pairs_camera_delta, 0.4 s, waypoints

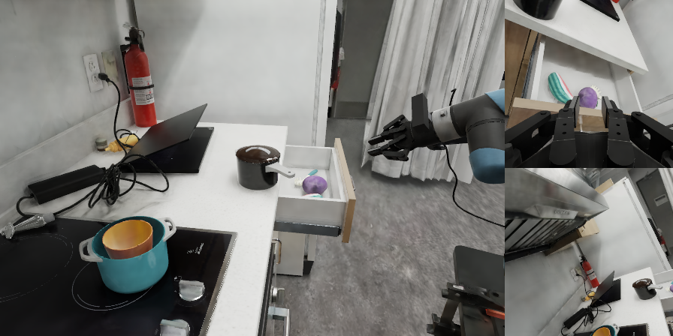R 331 -59 855, -66 24 71, 22 -84 49, 28. Camera 614, 0 -89 -45

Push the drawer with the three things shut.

position x=-9 y=+148 z=+49 rotation rx=-12.6 ry=-5.9 rz=-0.6 grip=+1
